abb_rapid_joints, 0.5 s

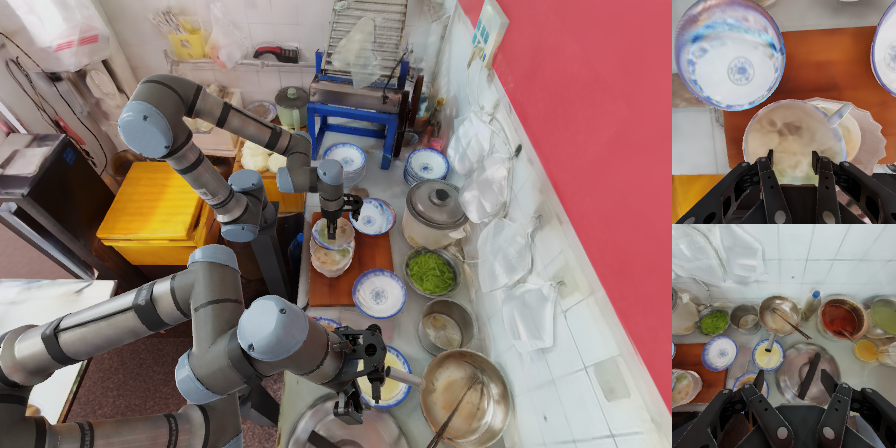R joints -73 -54 -113 -78 80 15, 376 -376 409, 45 -4 -89, -1 -100 4, 87. L joints -89 -73 -140 -57 90 2, 306 175 99, 1 0 -100, -3 -100 0, 55. Camera 321 -504 1091, 0 58 -81, 100 1 0
T_ROB_R: MoveAbsJ [-72.5,-54.4,-112.6,-78.0,80.4,14.8], vmax, fine, tool0;
T_ROB_R: g_MoveTo 87.2;
T_ROB_L: MoveAbsJ [-89.4,-72.9,-140.1,-56.9,90.2,1.5], vmax, fine, tool0;
T_ROB_L: g_MoveTo 54.9;

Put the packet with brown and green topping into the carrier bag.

T_ROB_L: MoveAbsJ [-89.4,-77.3,-143.3,-49.4,90.2,1.5], vmax, fine, tool0;
T_ROB_L: g_MoveTo 14.0;
